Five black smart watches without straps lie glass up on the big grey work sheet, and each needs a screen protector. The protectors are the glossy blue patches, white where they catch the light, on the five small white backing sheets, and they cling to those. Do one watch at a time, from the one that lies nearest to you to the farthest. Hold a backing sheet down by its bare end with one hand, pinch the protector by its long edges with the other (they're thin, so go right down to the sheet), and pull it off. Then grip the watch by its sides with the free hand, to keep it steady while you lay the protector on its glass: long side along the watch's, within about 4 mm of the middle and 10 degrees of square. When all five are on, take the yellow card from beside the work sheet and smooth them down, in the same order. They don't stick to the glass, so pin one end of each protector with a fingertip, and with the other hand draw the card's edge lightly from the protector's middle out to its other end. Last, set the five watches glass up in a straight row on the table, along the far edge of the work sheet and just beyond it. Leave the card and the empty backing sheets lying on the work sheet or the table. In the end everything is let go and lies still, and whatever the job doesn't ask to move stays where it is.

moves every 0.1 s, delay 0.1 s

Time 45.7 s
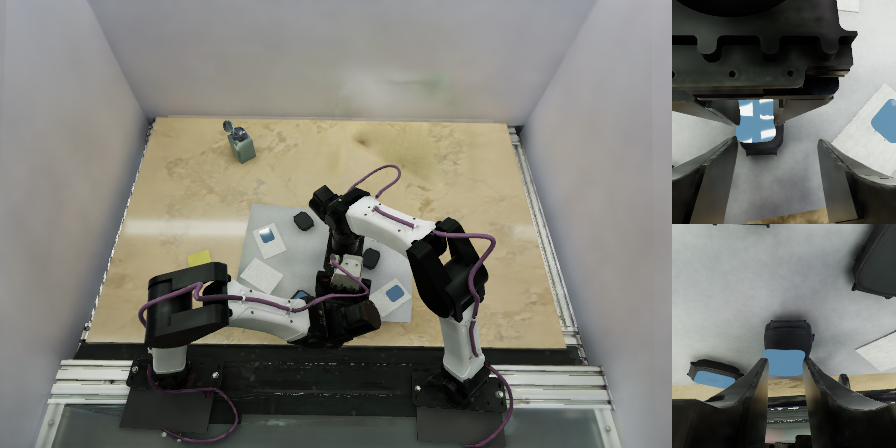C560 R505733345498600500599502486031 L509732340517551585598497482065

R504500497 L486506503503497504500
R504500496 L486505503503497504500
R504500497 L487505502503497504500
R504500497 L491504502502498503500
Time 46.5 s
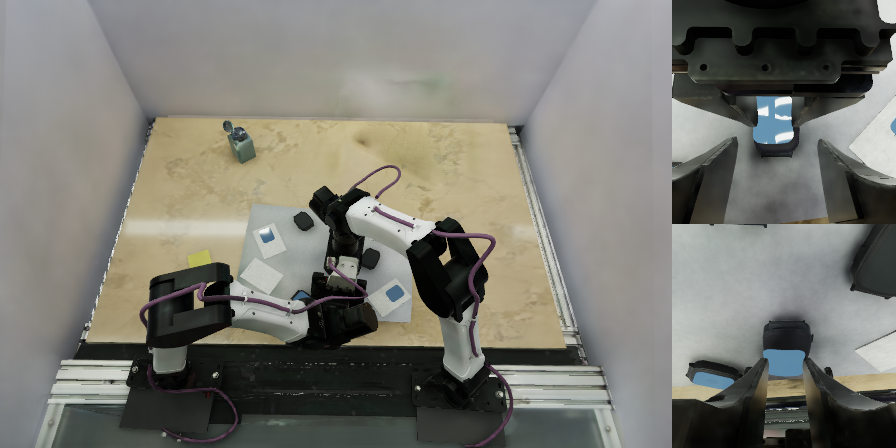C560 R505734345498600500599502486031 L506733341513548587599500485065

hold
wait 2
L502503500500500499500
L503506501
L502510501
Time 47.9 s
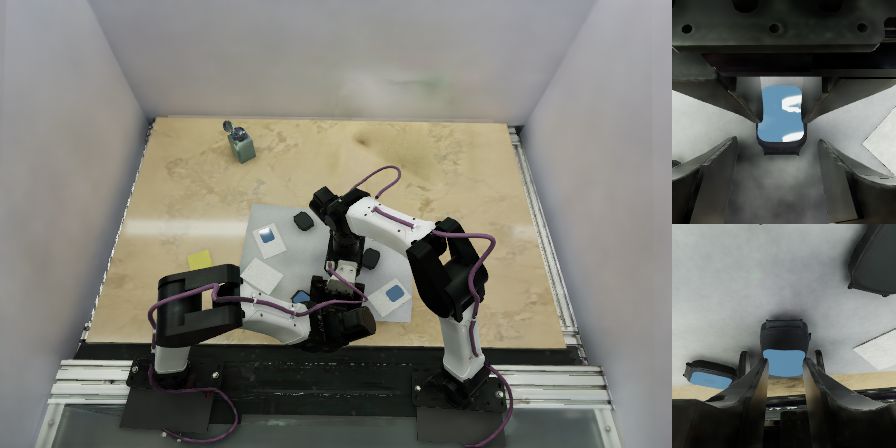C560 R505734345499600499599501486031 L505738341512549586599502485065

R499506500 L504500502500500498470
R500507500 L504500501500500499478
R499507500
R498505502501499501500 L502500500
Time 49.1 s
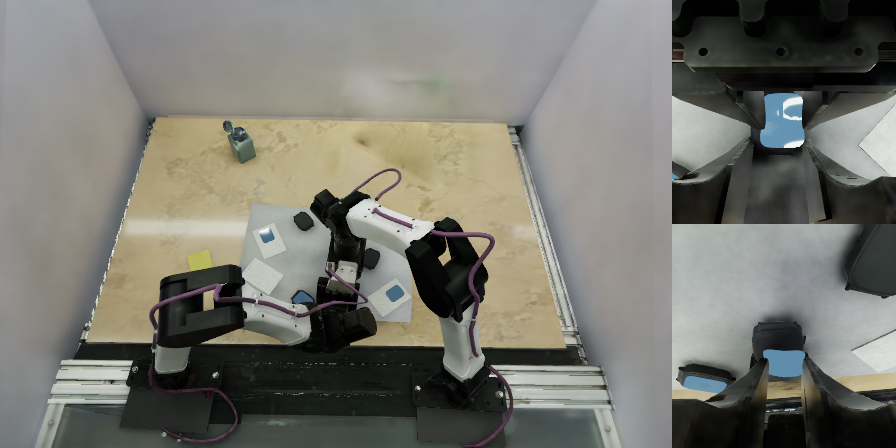C560 R506735344500600499599500486031 L506738341512548587599501485039

R499502501
R500502500
hold
hold
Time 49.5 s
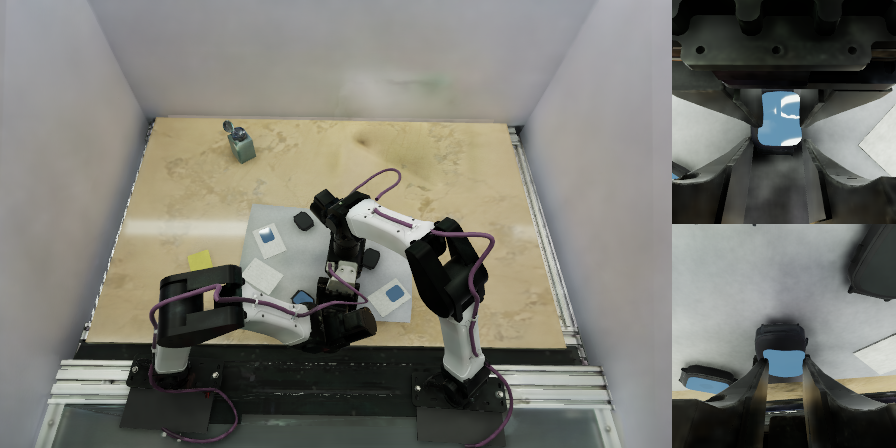C560 R506735344499600499599501486031 L506738341512548587599501485039

hold
hold
hold
hold
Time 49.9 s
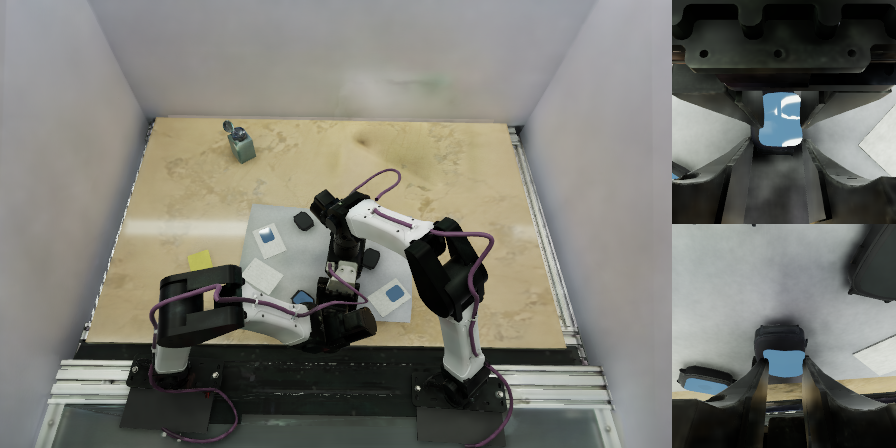C560 R506736344499600499599501486031 L506738341512548587599501485039

hold
R498500501500499500500
R497501502501497500500
R497501502
R496499503
R497498503
R497497503
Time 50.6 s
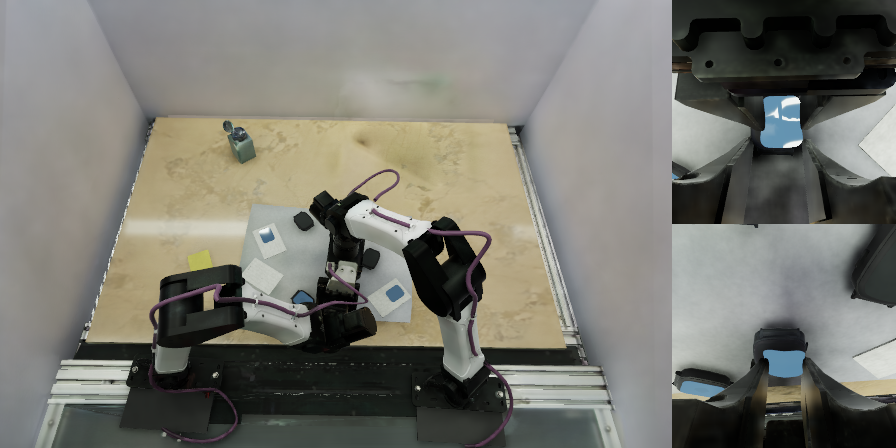C560 R506737344500600499599500488031 L506738341512548587599501485039

R497497503
R497497503
R497497503
R497497503
R497497503
R497497503
R498498502
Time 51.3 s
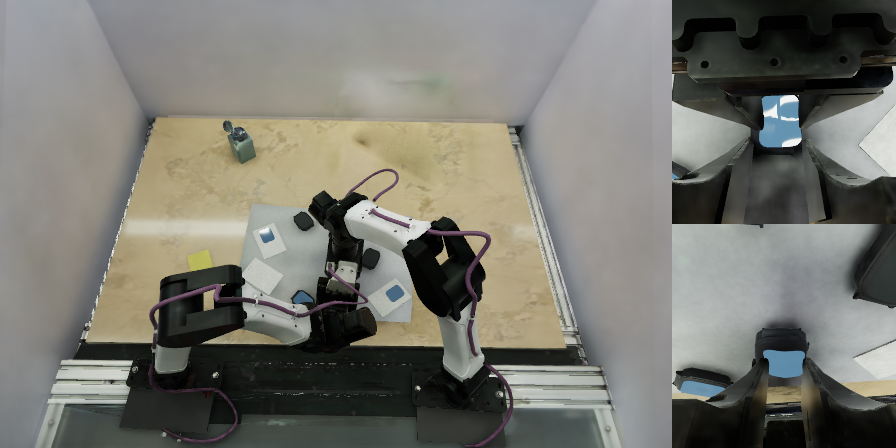C560 R506736344500600499599500489030 L506738341512548587599501485039

hold
hold
hold
R501500500499501500522
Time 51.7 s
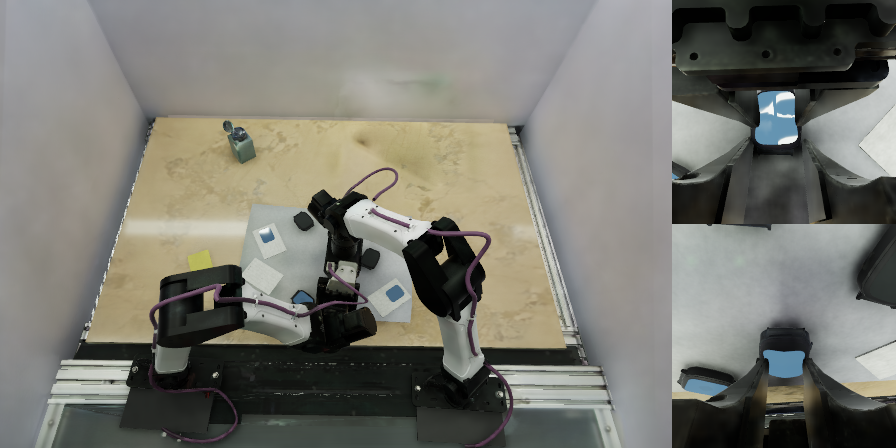C560 R505736345499600500599501489030 L506738341512548587599501485039

R501500500499501500522
R501500500499501500516
hold
hold
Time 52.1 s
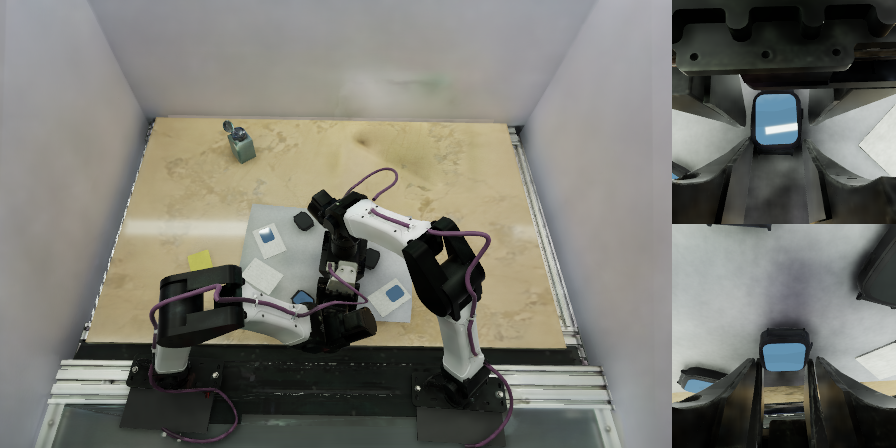C560 R505736345499600500599501489052 L506738341512548587599501485039

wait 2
R498496502501500501500 L502500501499500499526
R496493504502500502500 L502500500499500499526
R503483500499499500500 L503497501499500498521
R512474495496497497500 L506495500498501497500
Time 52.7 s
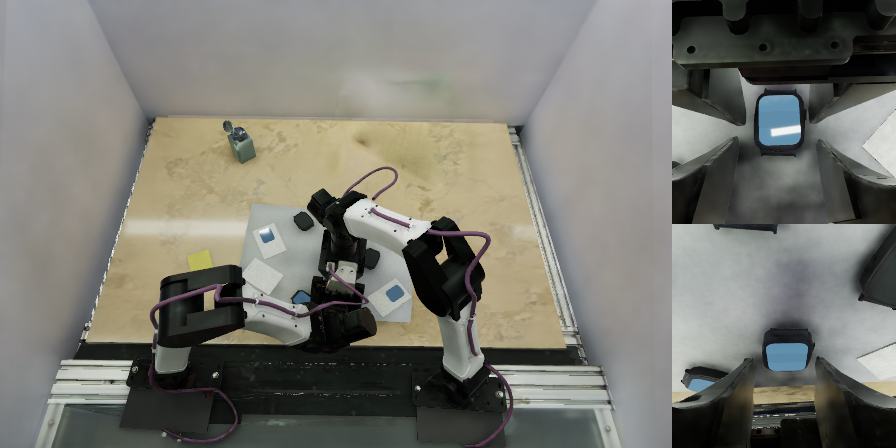C560 R504736346499600501599502489052 L505738341511547587599502486063

R515464505497499499500 L504487500499500498500
R516457516500501501500 L501479500500499499500
R527468523501511503500 L507461497500501497500
R535480523500520505500 L512445495501502494500
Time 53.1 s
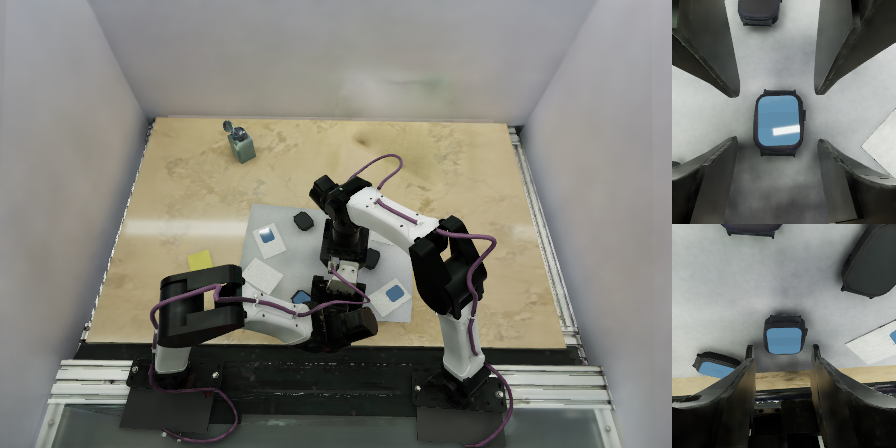C560 R506727350498600501599502487052 L505737341511548587599504486065

R552492511498531504495 L525443493501512491500
R561495502498539505495 L535450491500522491500
R562494489498544505500 L541469486500535496460
R557492485500546506500 L545483482501545500460
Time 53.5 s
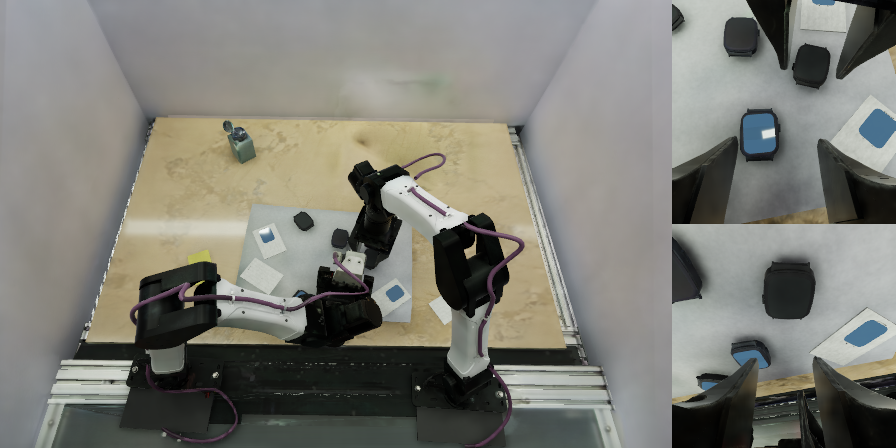C560 R523727355499600499591501459047 L512725341522547586597498477059

R543494479502542506500 L543496480501551504469
R533498474503537505500 L545498480501555504500
R516506473504526503500 L546486489503548499500
R505512475505517501500 L547477494504542495500
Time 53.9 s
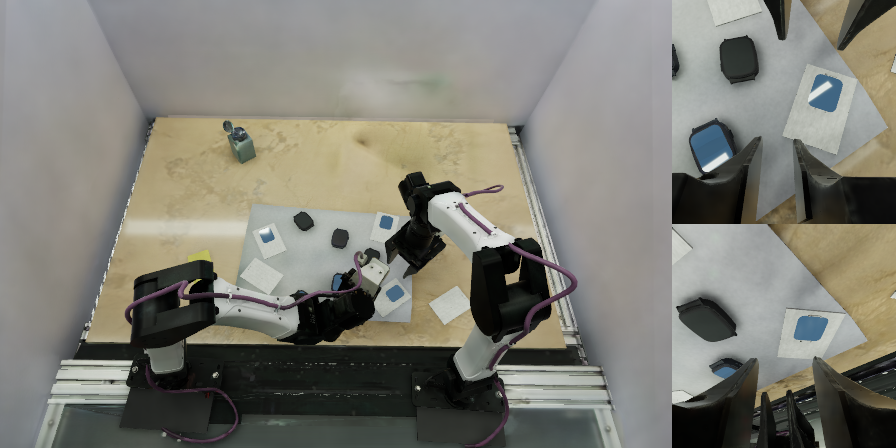C560 R539726349497600500567502426047 L522727337552552568579502438024

R497521482503509500500 L535487495504530493500
R495527487501504499500 L526497497503520493500
R496526493 L518505495503510492500
R499524495500502498500 L512511494502504492500
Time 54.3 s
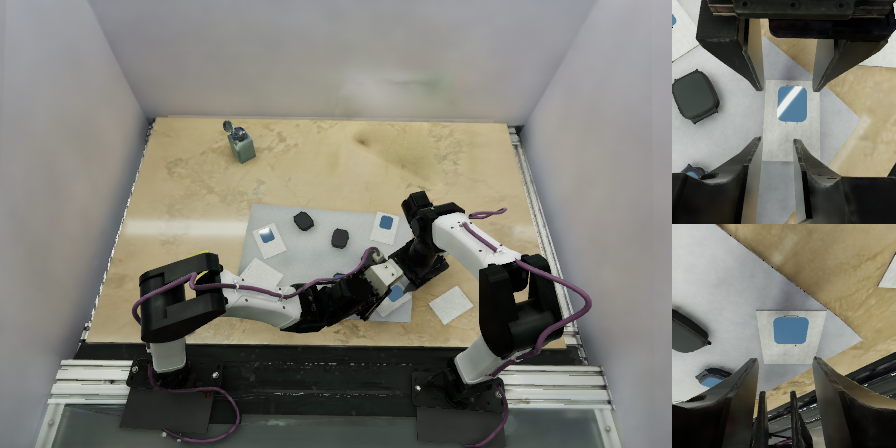C560 R539731343497600501560503420047 L529728337568551553560502420024

R501520495 L507513494501502494500
R502516495 L503514495501501495500
R502512494 L503507495501501495500
R502510494 L503502495501501494500
